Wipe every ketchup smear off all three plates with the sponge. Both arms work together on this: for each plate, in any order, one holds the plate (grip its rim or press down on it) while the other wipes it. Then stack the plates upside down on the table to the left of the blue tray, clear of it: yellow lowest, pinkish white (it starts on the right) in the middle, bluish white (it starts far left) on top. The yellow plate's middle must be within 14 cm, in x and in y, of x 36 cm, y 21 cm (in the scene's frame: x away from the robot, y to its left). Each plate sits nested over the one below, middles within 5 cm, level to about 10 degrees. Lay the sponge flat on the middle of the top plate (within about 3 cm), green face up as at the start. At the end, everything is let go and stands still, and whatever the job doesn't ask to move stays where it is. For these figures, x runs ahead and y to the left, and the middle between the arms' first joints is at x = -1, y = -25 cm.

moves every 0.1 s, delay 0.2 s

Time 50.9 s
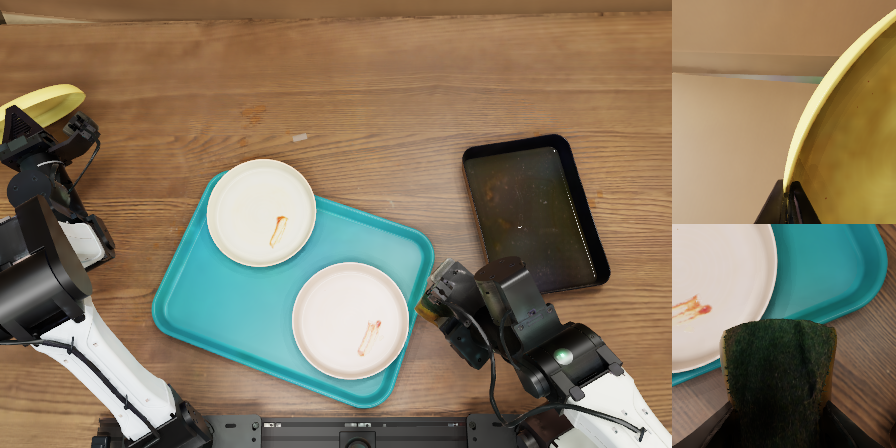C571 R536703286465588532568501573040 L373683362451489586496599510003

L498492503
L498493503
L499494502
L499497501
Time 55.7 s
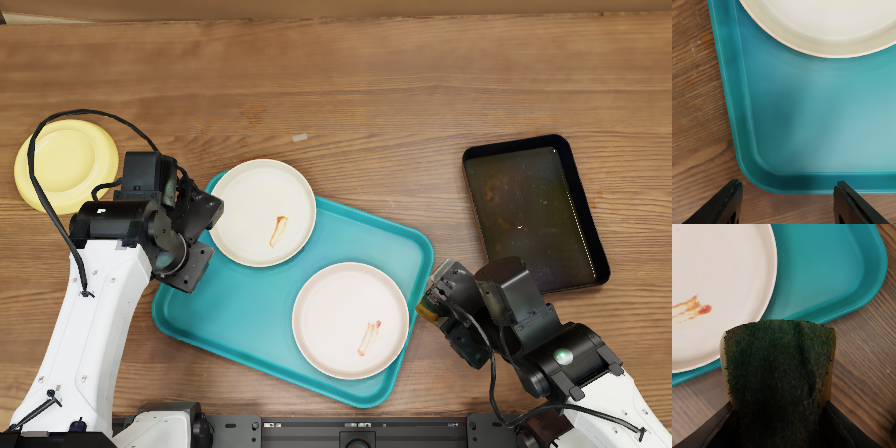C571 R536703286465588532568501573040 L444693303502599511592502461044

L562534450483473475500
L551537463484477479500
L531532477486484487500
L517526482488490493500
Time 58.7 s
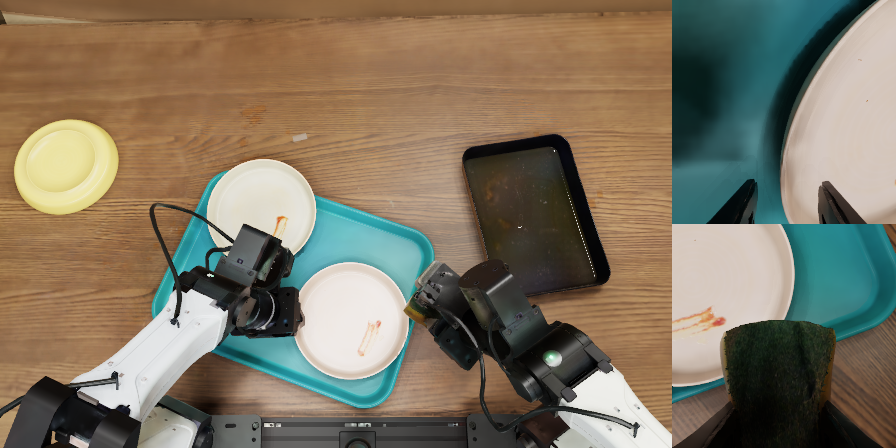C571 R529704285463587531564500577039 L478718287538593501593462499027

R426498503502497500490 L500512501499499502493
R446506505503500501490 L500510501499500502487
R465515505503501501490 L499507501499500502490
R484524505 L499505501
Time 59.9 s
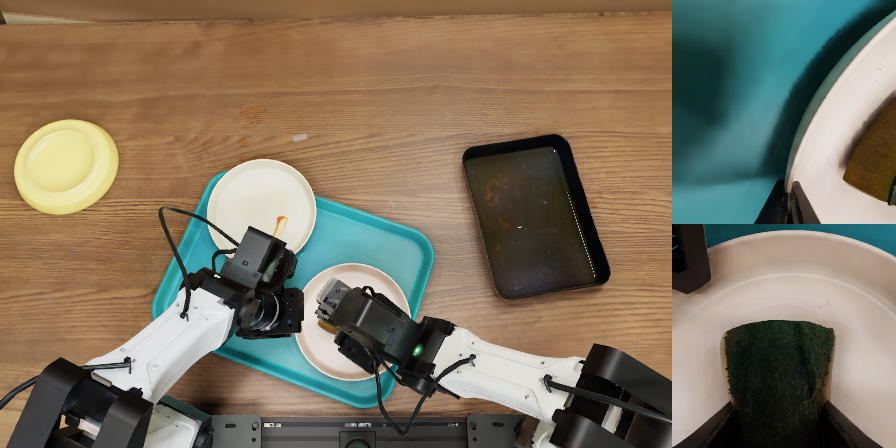C571 R499721285460587529557498582039 L479721287538592501592462500003

R520508486497500498490 L498504500
R529508501497499498490 L498503500
R532508512497499497490 L498503500
R522509519498498496490 L498503500
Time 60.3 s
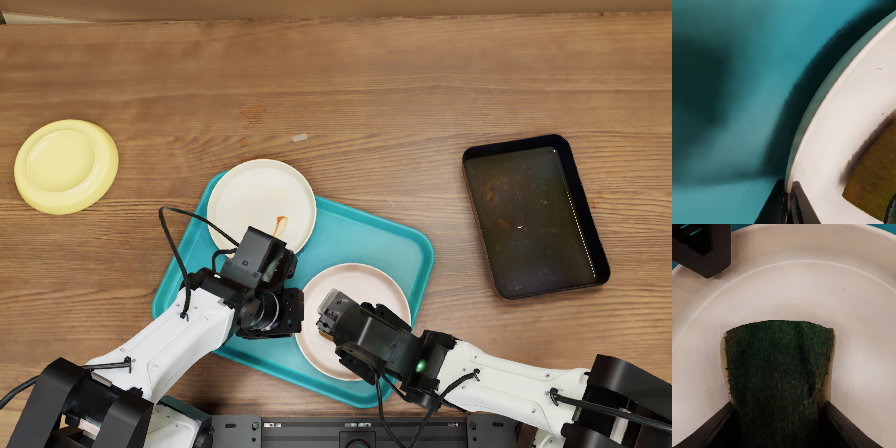C571 R500721282460586530557497582039 L479721287538592501592462500003

R510509519499496496490 L498503500
R490509502499495496490 L498503500
R476507490500497496490 L498503500
R478506477500499497490 L498503500
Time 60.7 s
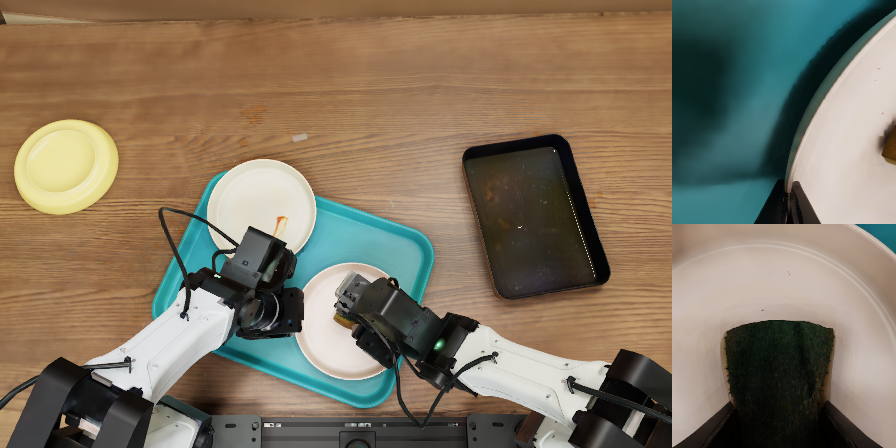C571 R505721287460587528558500582039 L479721287538592501592462501003

R484507464 L498504500
R503508472497500498490 L498504500
R518509485497501498490 L498503500
R529508503498501497490 L498503500
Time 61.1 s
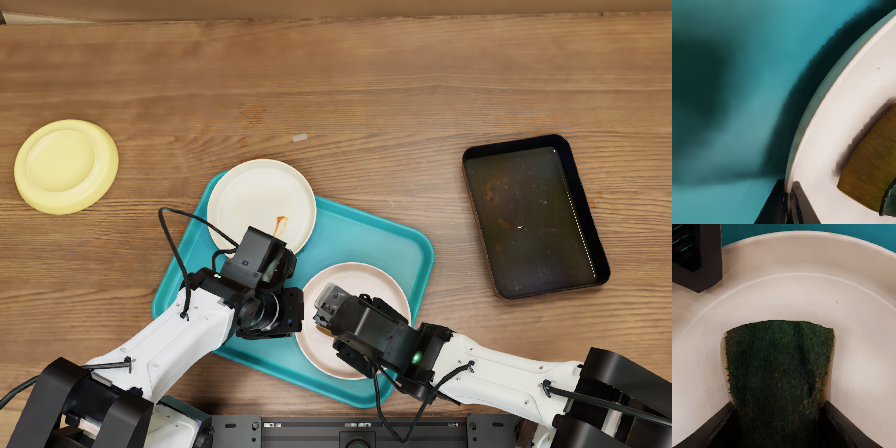C571 R498721283460587530556497583039 L479721287538592501592462502003

R533508514498499497490 L498503500
R526496514498498496490 L498503500
R516484506499497496490 L498504500
R502459510500496498490 L498503500
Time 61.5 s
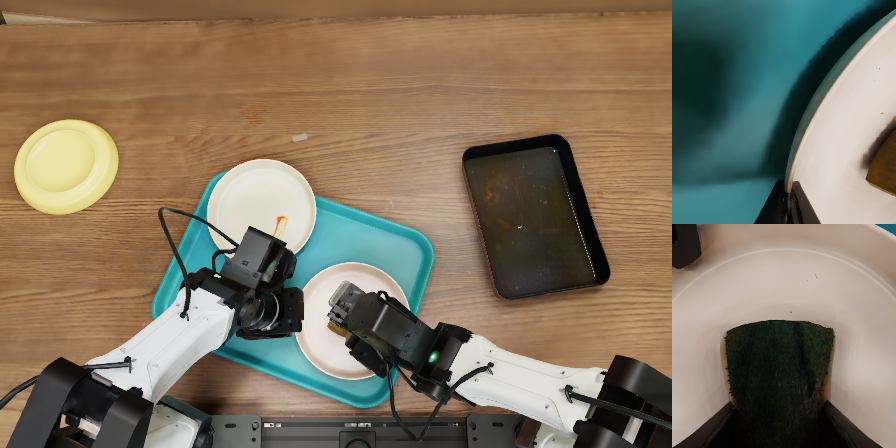C571 R505721285460587530558499581039 L479721287538592501592462502003

R491437522501497501490 L498503500
R481433550504500505490 L496504500
R476440571505501507490 L496503500
R478457582503501504490 L497503500
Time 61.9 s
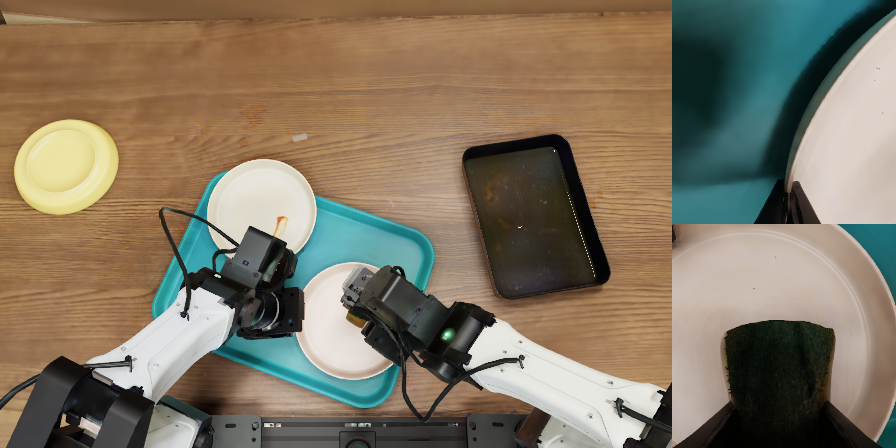C571 R510710289467591526559498581039 L480721287539592501592461502003

R480470585500500502490 L497503500
R479476584500499502490 L497503500
R479478583501499503490 L497503500
R483498560501498503490 L497503500
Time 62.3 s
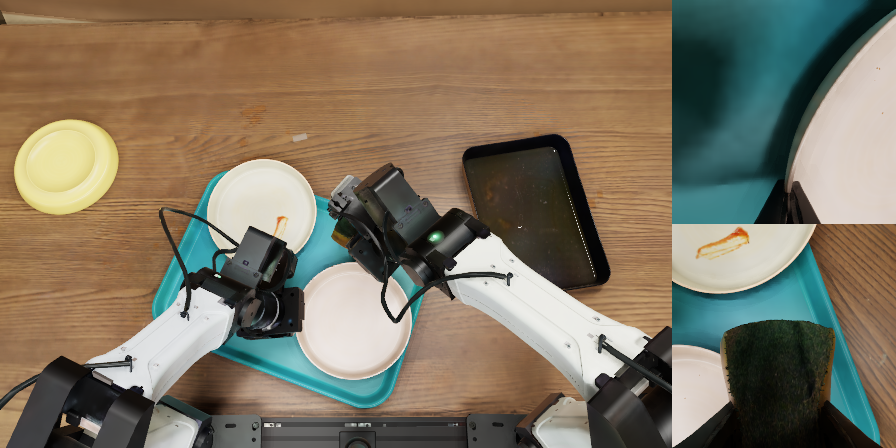C571 R505696317467589530565499576039 L480721287539592501592461501003

R488518539501497503490 L496503500
R492528515500497502490 L496503500
R494526505500497501490 L497503500
R497519498499497501490 L497503500
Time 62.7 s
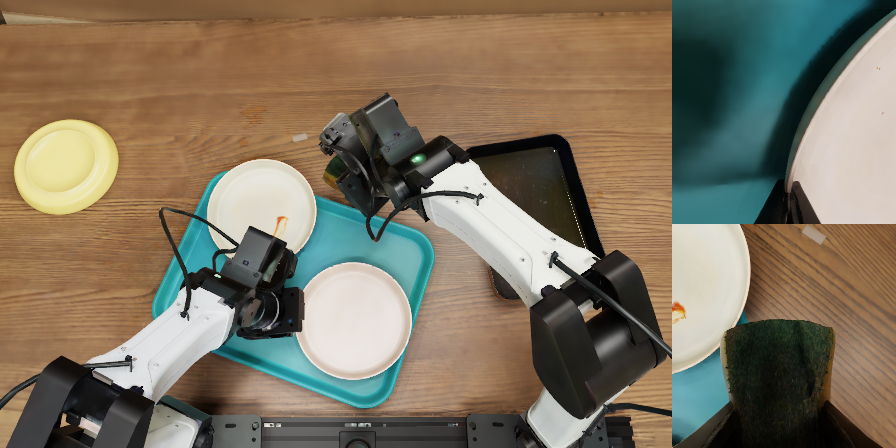C571 R501698337466588532567499574039 L480721287539592501592461501003

R499517495498497500490 L496503500
R498514496498497500490 L497503500
R498510497498498500490 L497503500
R498509497498498500490 L496503500
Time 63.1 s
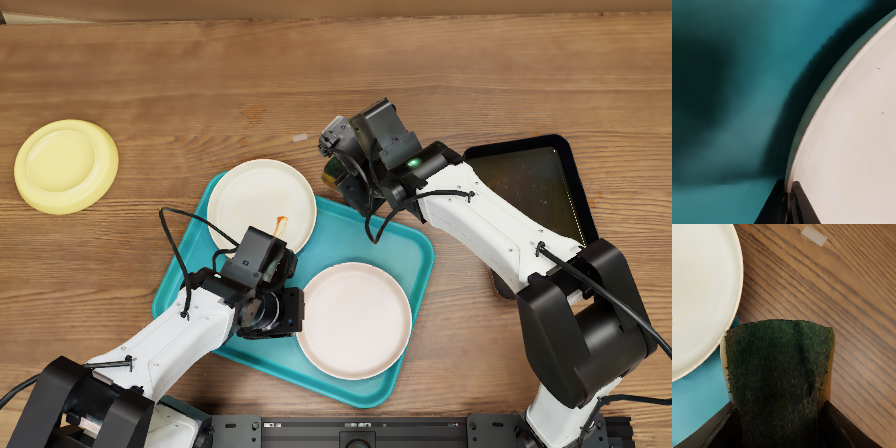C571 R501701338464587533567499575039 L480721287539592501592461501003

R498509497498498500490 L496503500
R498509497498498500490 L497503500
R499507497 L497503500
R499504498 L496503500
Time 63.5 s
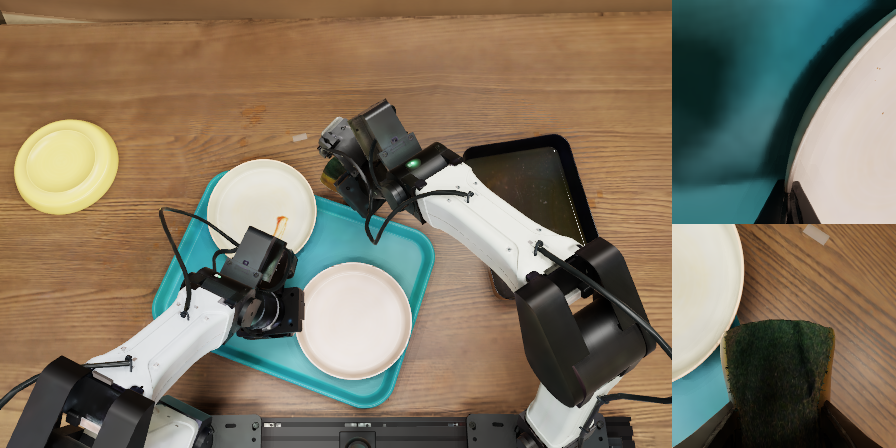C571 R501702338464588532566500575039 L480721287539592501592461501003

L496503500
L497503500
L497503500
L496503500
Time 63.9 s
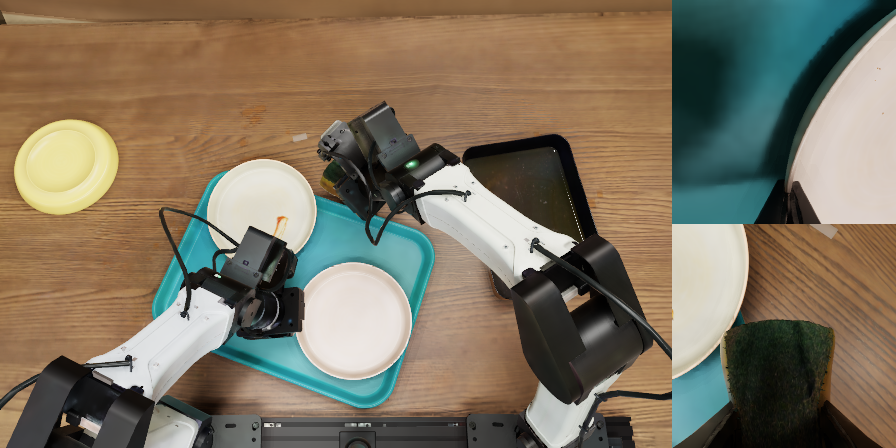C571 R500704337464588531565500576039 L480721287539592501592461501003

L496503500
L497503500
L493493498499501504499
L489484496497502505499
L479462506501504508499
L474442522508505509499
L465429547519508513499
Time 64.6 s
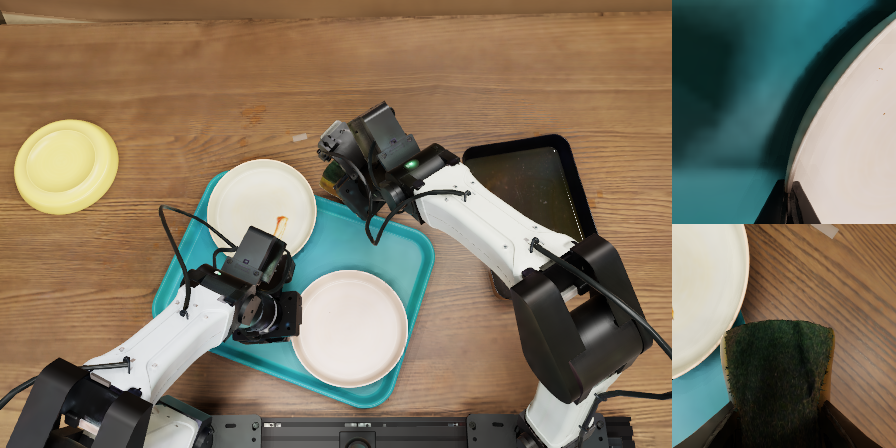C571 R500704337464588531565501576039 L477720283534594493594467503003

L459426562526511517499
L448431565528514524499
L439435563527515529499
L433437563527516533499
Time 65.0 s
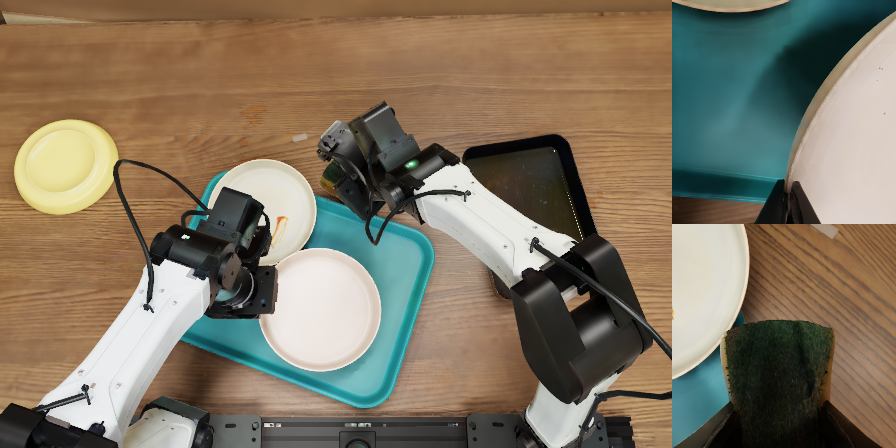C571 R500704337464588531565501576039 L465701293517599500598483494003

L430438562526516536499
L427441560525516540499
L425440560525516543499
L425441555524515545499
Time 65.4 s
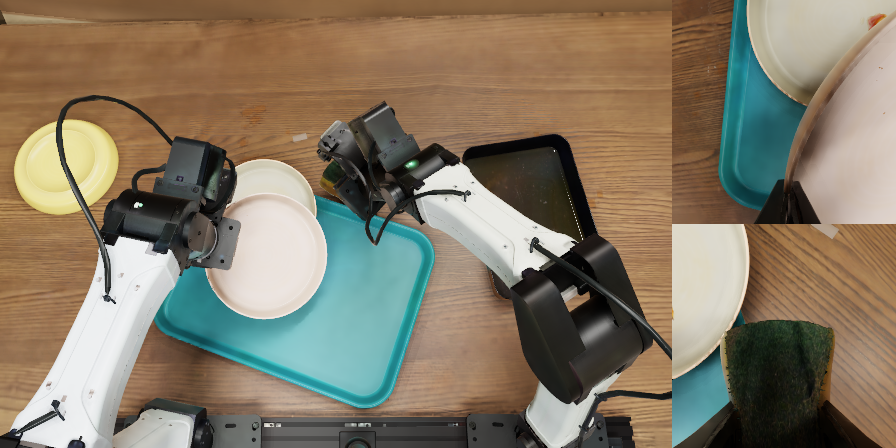C571 R500704337464588531565501576039 L448684312490596527596516479003

L426442550522514546499
L430451538518512545499
L435465525512510543499
L441474517509509541499
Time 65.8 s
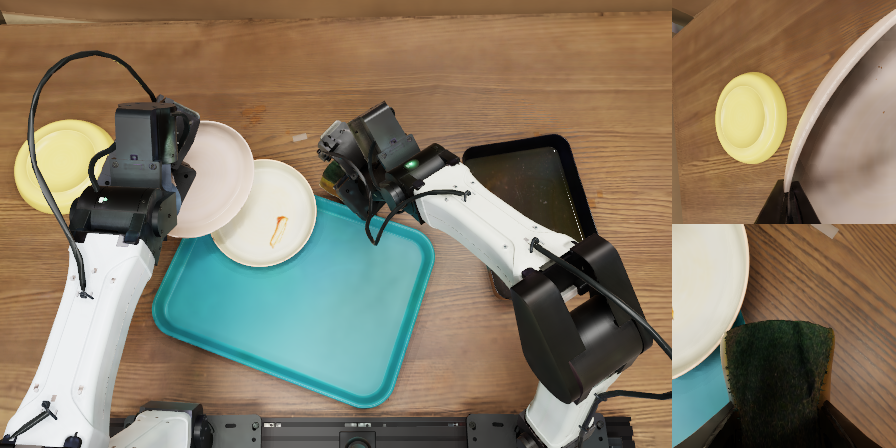C571 R500704337464588531565501576039 L427668336461569561578560481003

L445475517509509538499
L448484516507509536499
L451495520505509534499
L454509524501510531499
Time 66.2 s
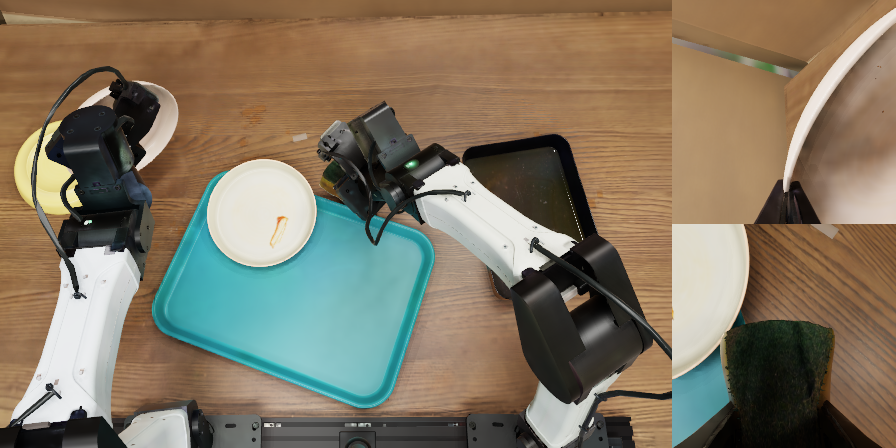C571 R500704337464588531565501576039 L408658347444532577547588497003

L455514527500511529499
L450515534501511526499
L445515539502511523499
L445510543503510519499
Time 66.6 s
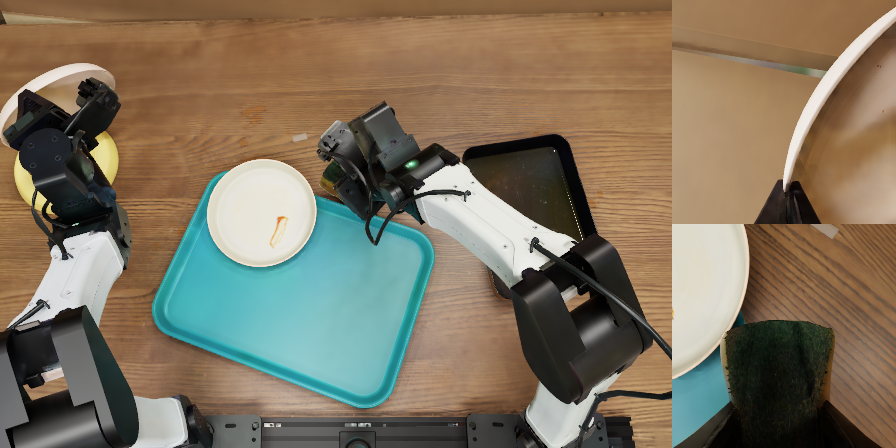C571 R500704337464588531565501576039 L390661355442505581517598506003

L447498541506509518499
L466495526507507514499
L481501512506506510499
L495508501504504506499
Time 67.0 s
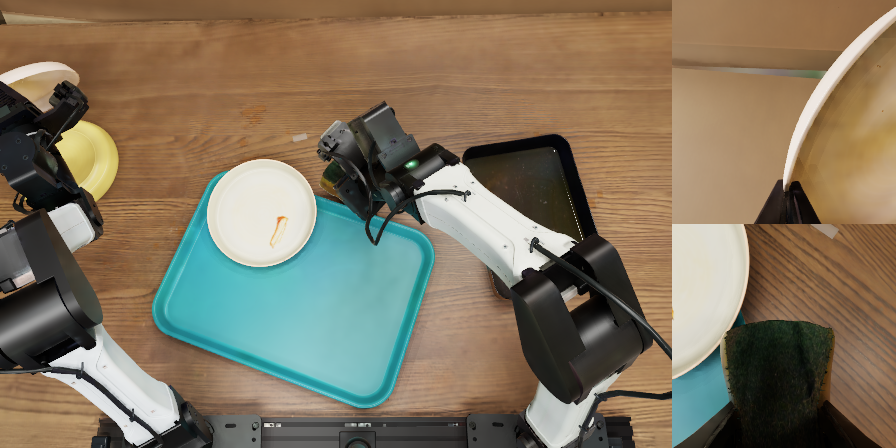C571 R500704337464588531565501576039 L371673367446496584501600506003

L500511496503503504499
L500508494502502503499
L499509493
L497506495
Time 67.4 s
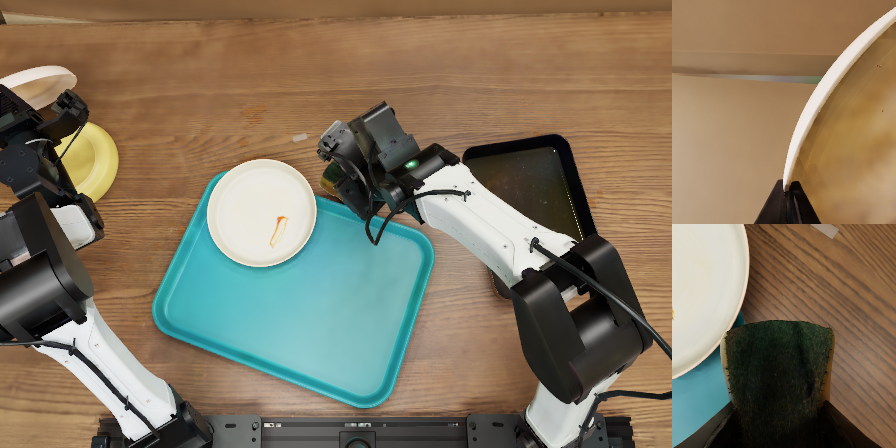C571 R500704337464588531565501576039 L370679368450490586496600509003

L497501496
L496496496
L496495497
L495494497
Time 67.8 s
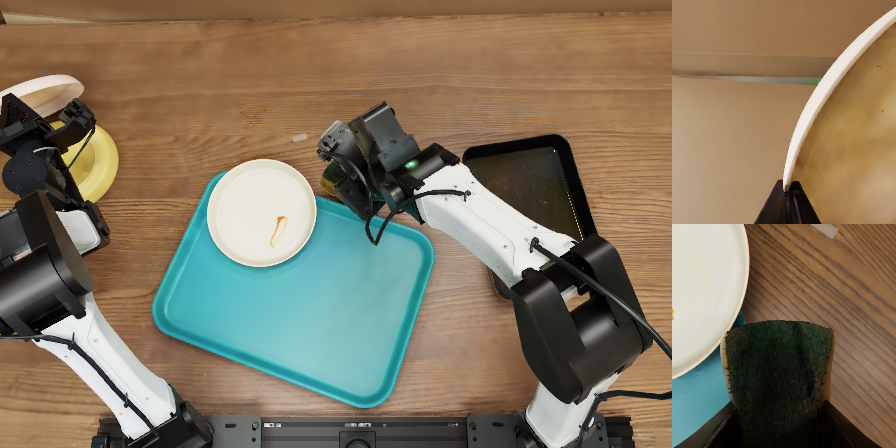C571 R500704337464588531565501576039 L371683367450491586496600508003

L495494497
L495494497
L495494497
L496495498
L498496499
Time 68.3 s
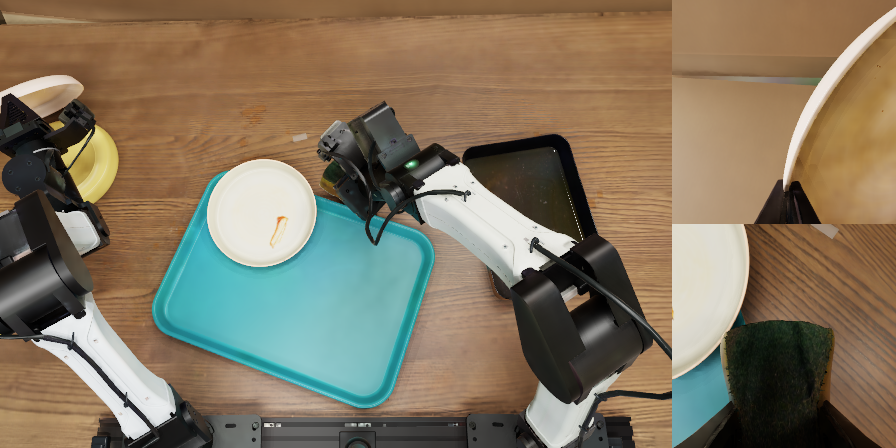C571 R500704337464588531565501576039 L371682367450490586496600509003

L499496500
L500497500
L499497500
L499497500
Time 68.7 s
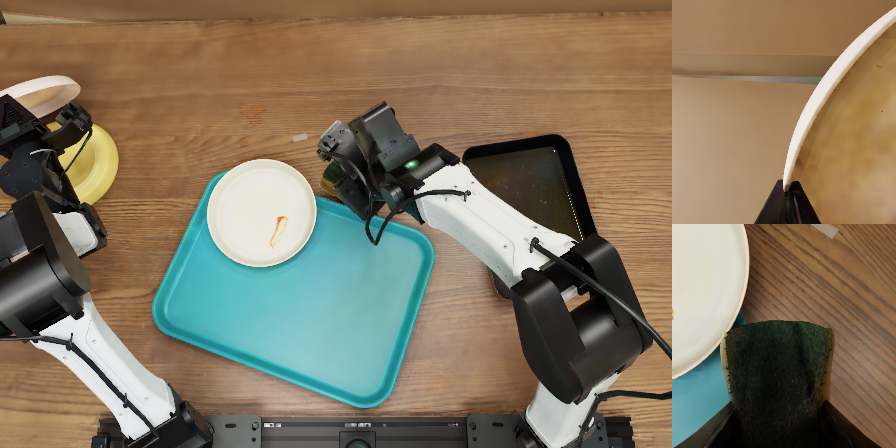C571 R500704337464588531565501576038 L370682367451490586495599509003

L499497500
L499497500
L500497500
L500497500
L499498500
L500498500
L500498500
L500498500
L500498500
L500502496
L500506492500499500499
L503511487
L507518484498499498499
L507517487497500498499
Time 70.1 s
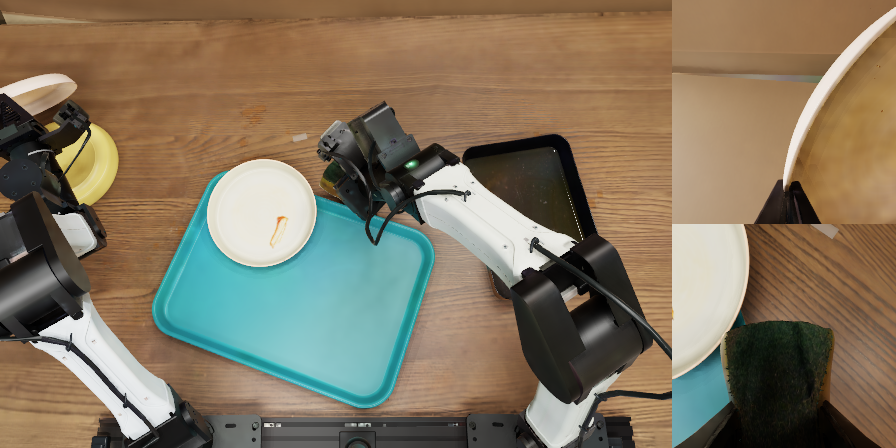C571 R500704337464588531565501576038 L370681365451487586494599511003

L506514490
L504509493498500499523
L504506494499500499523
L505505492497500498515
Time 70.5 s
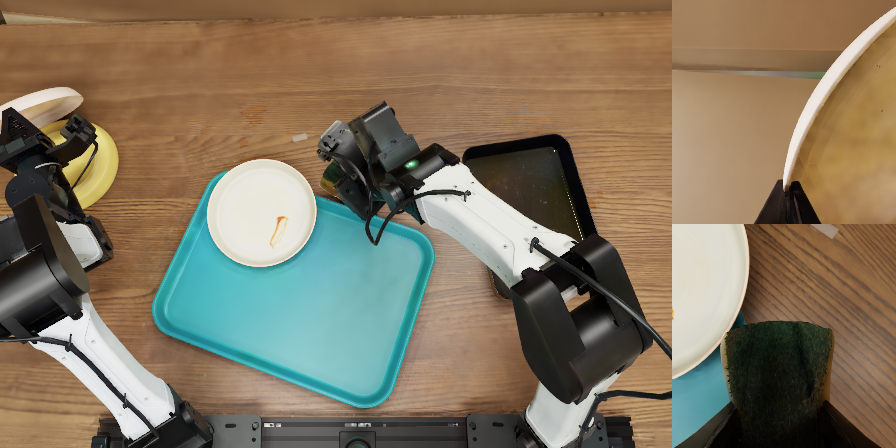C571 R500704337464588531565501576038 L371684362450489586495599510006

L507506489495499497500
L511506483492499496505
L513503479492499496500
L515507477491500495507
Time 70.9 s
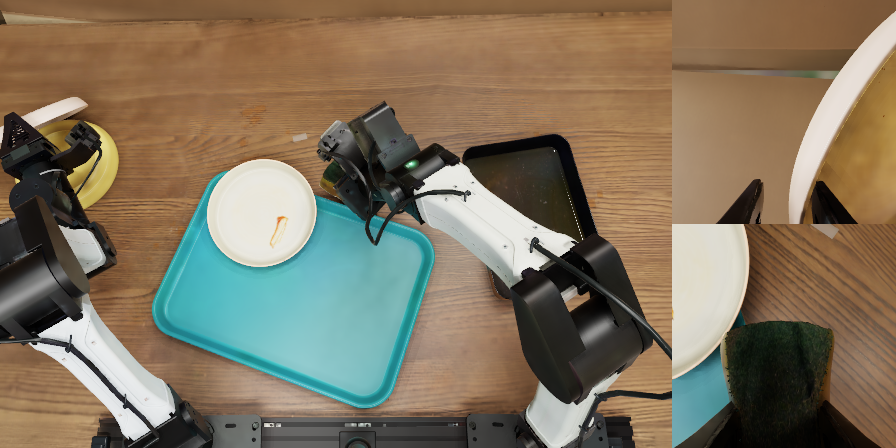C571 R500704337464588531565501576038 L373687359450493586497600506026

L515514478490500494505
L514520478489500494506
L513522479490499494505
L512524481490499494507
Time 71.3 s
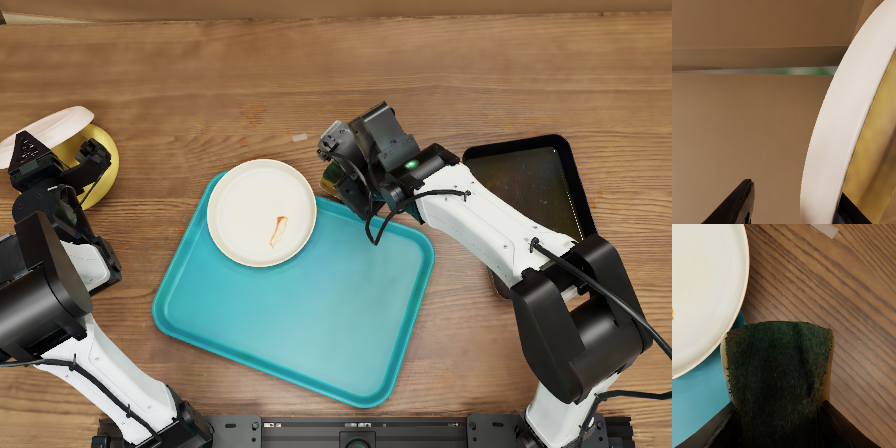C571 R500704337464588531565501576038 L377692353450507586503600494034

L511526483490499494505
L510528485490500494505
L509529486489500494500
L507527489490500494500
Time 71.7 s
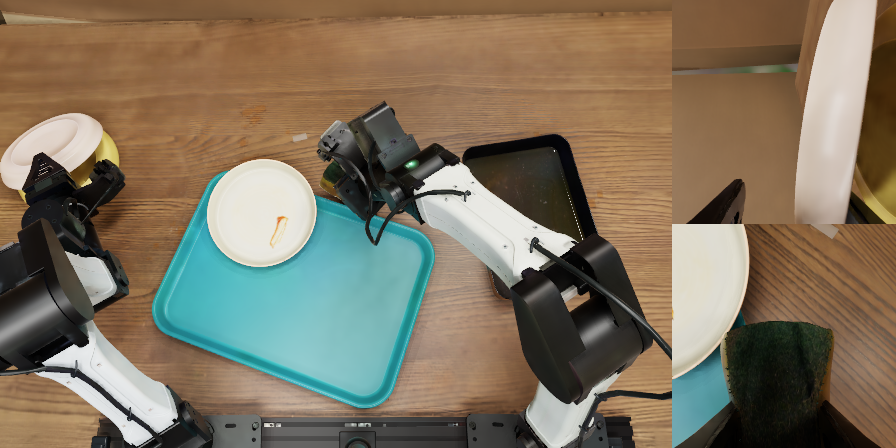C571 R500704337464588531565501576038 L380701347451520585510598482043

L506524490492499495500
L506516490493499496500
L507515489492499495500
L510511483488499493500
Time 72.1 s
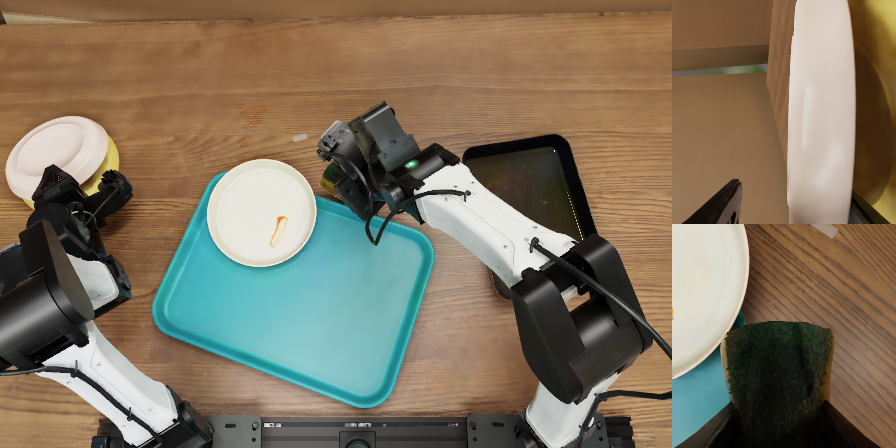C571 R500704337464588531565501576038 L382708345452530583515595474045

L513501480487500492500
L517486481487499491500
L521478484486498490500
L526470493486497488500
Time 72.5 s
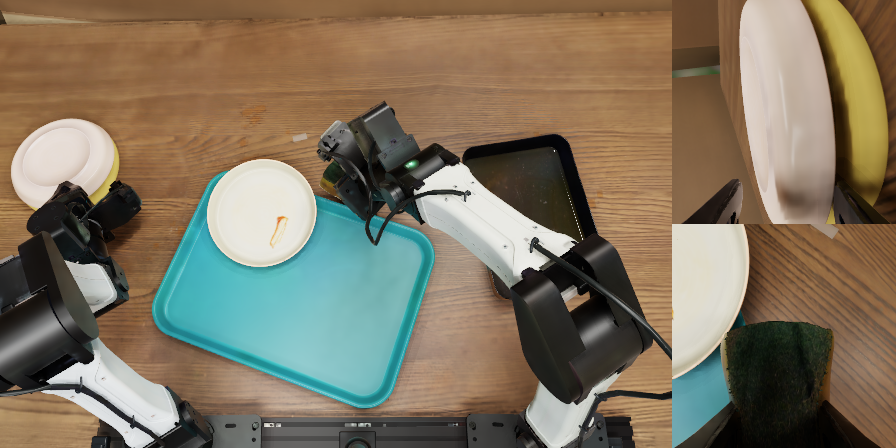C571 R500704337464588531565501576038 L386714339457549576525587458045

L529459507489496487500
L532452519491495486500
L535453522491492485500
L542460522488491482500
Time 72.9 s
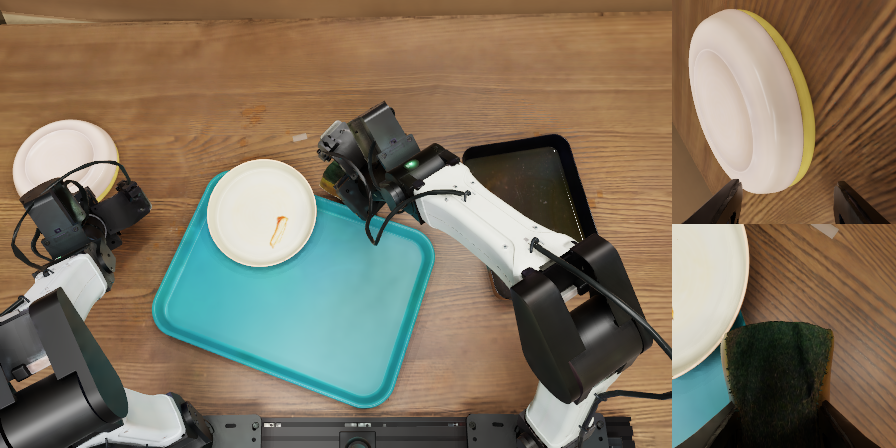C571 R500704337464588531565501576038 L395709333466574558539567437045

L547465523485489479500
L552473525482488475500
L558484525478487472500
L566491524476487469495
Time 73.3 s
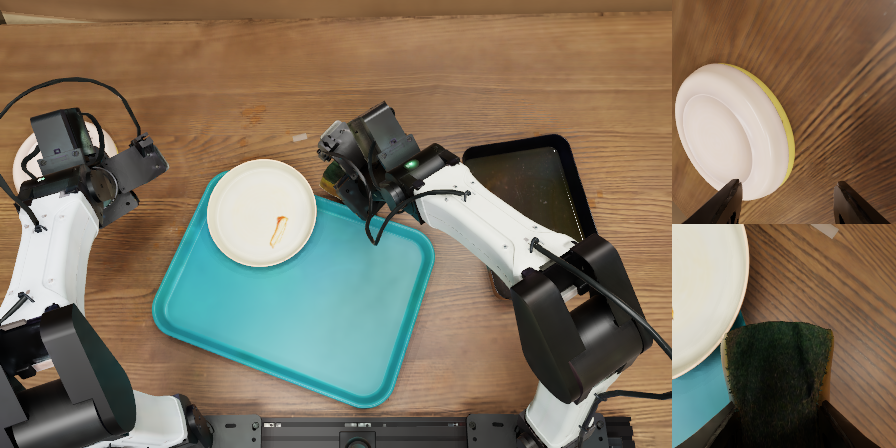C571 R500704337464588531565501576038 L410696337481591537554541427045

L573492525475487467495
L570500523478488469500
L566508521480488471500
L550524515485491478500
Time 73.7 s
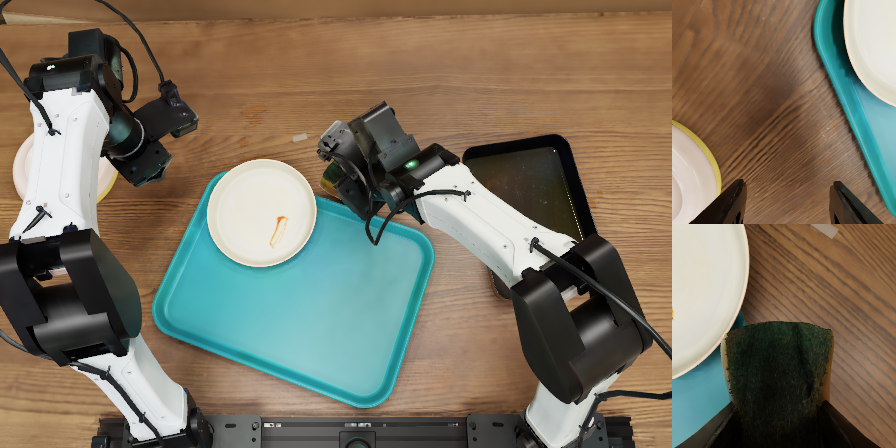C571 R500704337464588531565501576038 L429691342507600504568498427041

L537537514490493484500
L523535507494496490500
L516528504496498493500
L513520497495499495500
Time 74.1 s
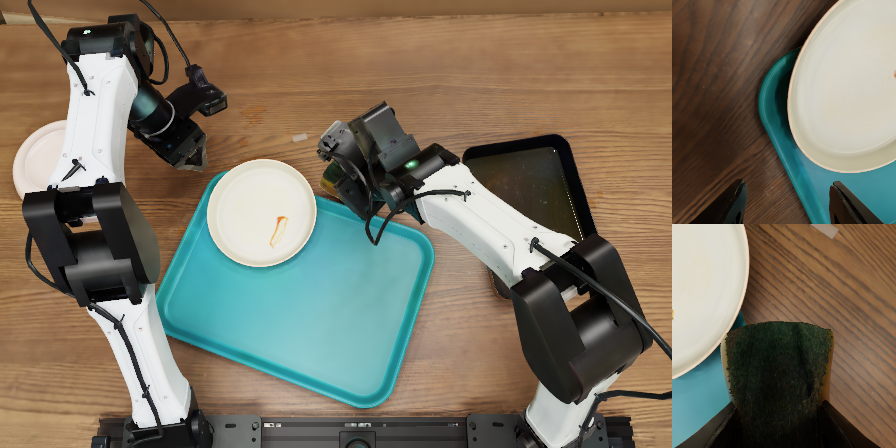C571 R500704337464588531565501576038 L441698348526596491571474435041

L512518494494500496500
L511517493494500497500
L510515492494500497500
L510513492494501497500
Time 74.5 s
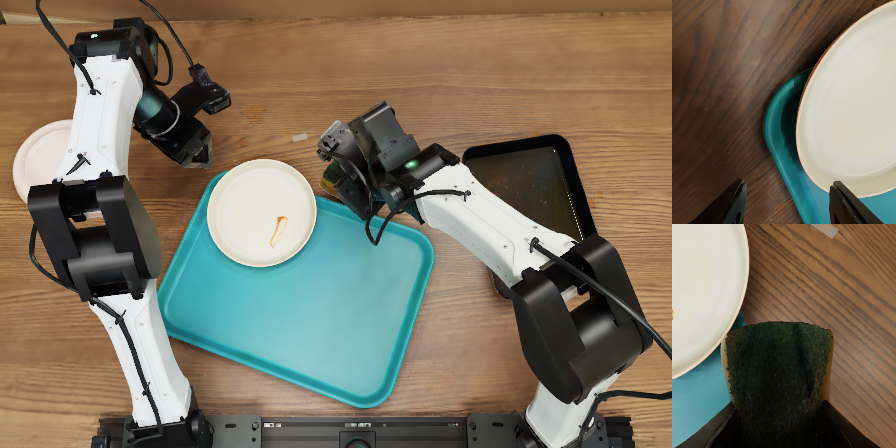C571 R500704337464588531565501576038 L442701350529595493572473436041

L510513492494501497500
L510512493494501498500
L509511493495501498500
L506507495497500499500
